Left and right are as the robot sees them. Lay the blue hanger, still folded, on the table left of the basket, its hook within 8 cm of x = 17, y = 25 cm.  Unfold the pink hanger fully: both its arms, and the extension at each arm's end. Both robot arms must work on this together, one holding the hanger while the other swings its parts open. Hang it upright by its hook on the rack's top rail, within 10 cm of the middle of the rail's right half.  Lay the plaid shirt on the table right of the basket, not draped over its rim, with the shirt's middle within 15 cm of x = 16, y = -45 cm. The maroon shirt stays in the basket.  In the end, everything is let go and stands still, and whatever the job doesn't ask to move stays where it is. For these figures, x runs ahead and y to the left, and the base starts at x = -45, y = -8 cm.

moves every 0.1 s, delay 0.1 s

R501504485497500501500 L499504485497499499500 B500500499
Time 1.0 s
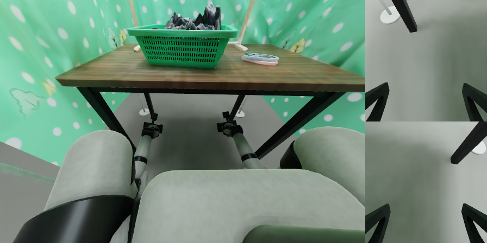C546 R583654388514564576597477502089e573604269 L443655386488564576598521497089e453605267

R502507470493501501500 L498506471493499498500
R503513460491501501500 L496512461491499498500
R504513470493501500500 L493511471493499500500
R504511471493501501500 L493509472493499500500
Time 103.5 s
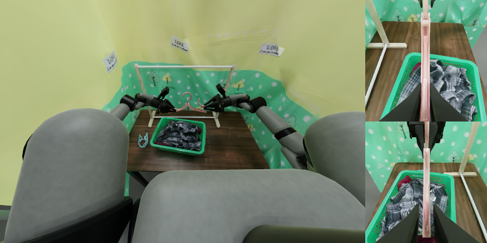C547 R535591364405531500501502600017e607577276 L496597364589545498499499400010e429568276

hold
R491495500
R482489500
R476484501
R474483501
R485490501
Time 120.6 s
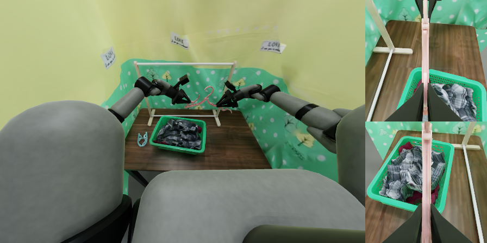C546 R549591371415552494492500600010e605549285 L510582368585553506506500400004e427564285

L496501499501499482500
L497502499500499489514
L500503499499500496514
L501500500500500499509
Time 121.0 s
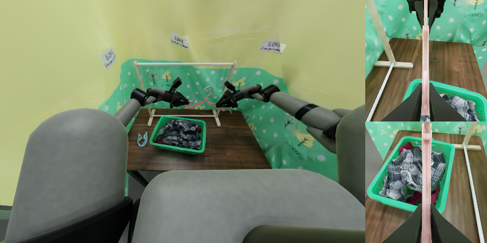C546 R549592371415552493492500600010e605549285 L508583367593537507507500400012e427571281

hold
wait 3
L508496501
L514493502
L516492502
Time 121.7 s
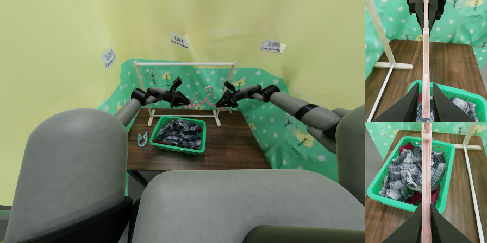C546 R549592371415552493492500600010e605549285 L509581368593536507507501400016e428571281

L510498501
L507500500
L508500500
L509499500
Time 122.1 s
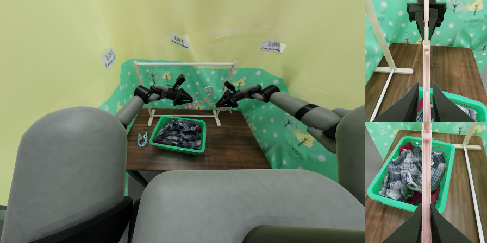C546 R549592371415552493492500600010e605549285 L513579368593535506507501400016e429571283

L508498501
L507499501
L508500501
L507501500
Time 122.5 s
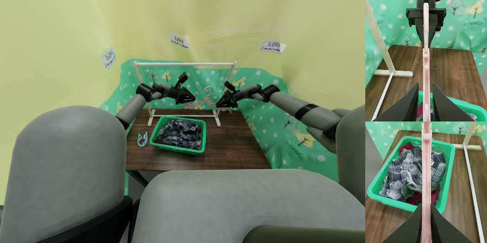C546 R549592370415552493492500600010e605549285 L516577368593535506506501400016e430570285

L504502500
L501504501
L500504501
L500504501
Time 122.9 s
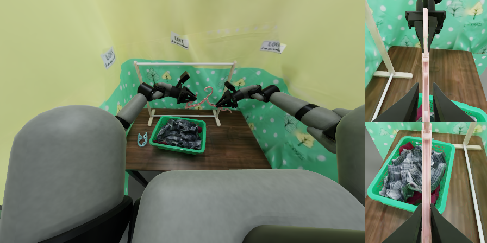C546 R549592370415552493492500600010e605549285 L518576368593535506506501400016e431570285

L500503500
L500503500
L500502500
hold
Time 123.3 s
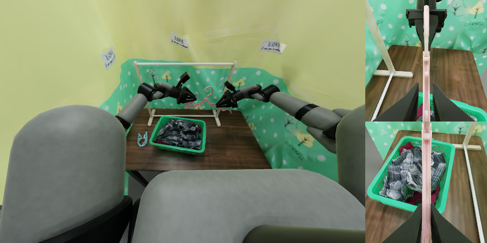C546 R549592370415552493492500600010e605549285 L518577368593536507507500400016e431570285

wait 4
L500501500500500500495
L500501500500500500495
L500501500500500500495
L500501500500500500495
L500501500500500500495
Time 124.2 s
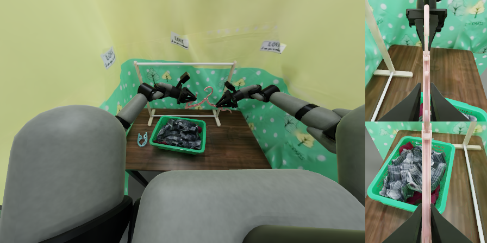C546 R549592370415552493492500600010e605549285 L518577368593536507507500400009e431570285

L500501500500500500495
L500501501500499500495
hold
hold
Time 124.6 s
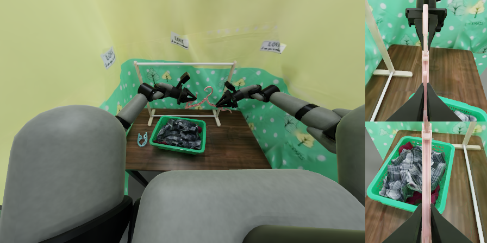C546 R549592371415552494492500600010e605549285 L518577368593536507507500400003e431570285

hold
L500501500500500500509
hold
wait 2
R501501500 L489497499500500505500
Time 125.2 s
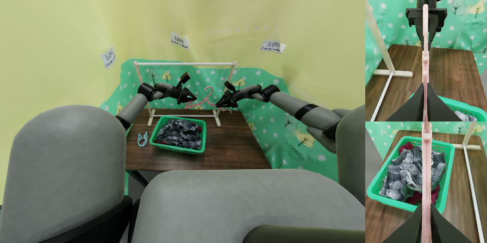C546 R549592371415552494492500600010e605549285 L518577368593536507507500400003e431570285

R503501500 L479493499499500510500
R506501500 L474494499499501514500
R510501501 L472499499499500515500
R515501501 L473507499499499516500
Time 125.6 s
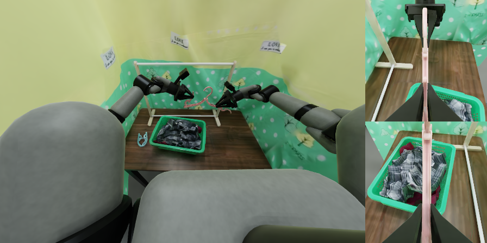C546 R549592370415552493491500600010e605549285 L512574368588547506507501400004e428563286

R515500500 L476511498498500516500
R515501500 L479515498498500515500
R514501500 L480517498498500514500
R513500500 L483521498498500510500
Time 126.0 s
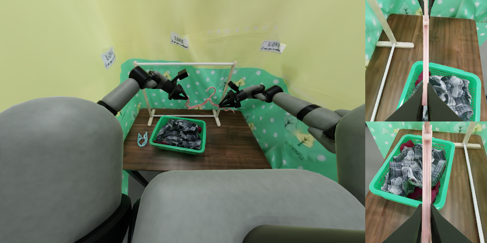C546 R554592371415552493491500600010e606549285 L505577367577564506507502400004e424556286

R512500500e500494501 L485522499498500505500
R510499500e500493502 L489521499499500494500
R507497501 L491519498500500485500
R503495502 L491520498499499481500
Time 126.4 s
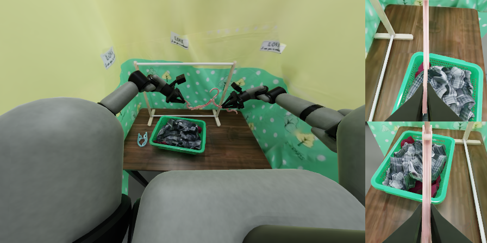C546 R558593370415553493492500600010e606548285 L502582367577563506506502400004e423557284

R501496502 L492520499499499481500
R499497501 L494519499499500481500
R499497501 L495518499500500481500
R500496501 L498517498500500481500
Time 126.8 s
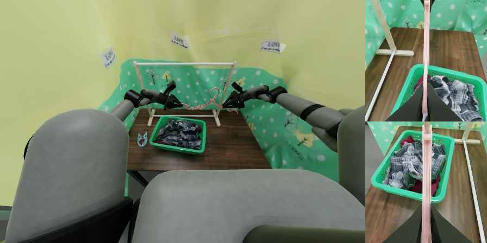C546 R559593371415553493492500600010e606548285 L499588367591541507508501400004e423569278

R500496501 L499516498500501480500
R499497501 L501516498500501480500
R499498500e498494503 L503516497500501480500
Re498494503 L504514497500501481500
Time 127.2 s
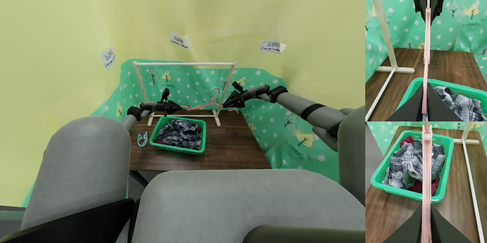C546 R559592371415553494493500600010e606547285 L499593367599515508508501400004e429580274

L504512497500501484500
R497500501 L504508498501501487500
R497502500 L503505497501502492500
R497502500 L504504497501502492500
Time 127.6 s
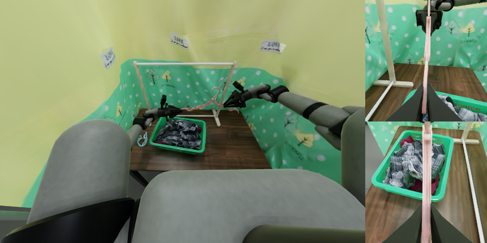C546 R560592371415553494493500600010e606545285 L499597367600496509509500400004e436587274

R497501500 L504505497501502490500
R498503500 L506506497501501488500
R499504499 L505506497501501490500
R499503499 L504502497501502494500
